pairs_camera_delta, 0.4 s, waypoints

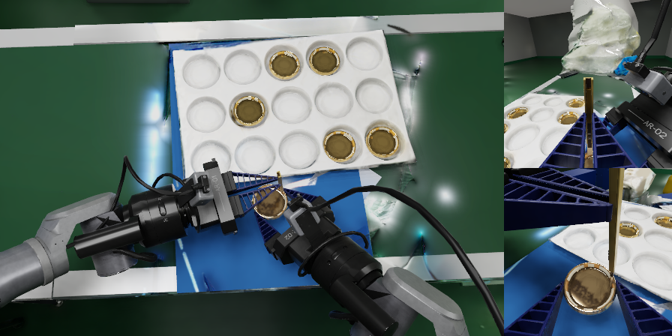R 37 65 834, -60 -52 61, 75 -62 21, 67. L 37 25 746, 96 -28 6, 29 93 -25, 10. Camera 879, 1 -30 -95

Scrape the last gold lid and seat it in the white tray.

R: rotation rx=+0.0 ry=-0.1 rz=+0.0 grip=-41 | L: position x=+7 y=+16 z=-6 rotation rx=-4.4 ry=+1.3 rz=-0.5 grip=-10
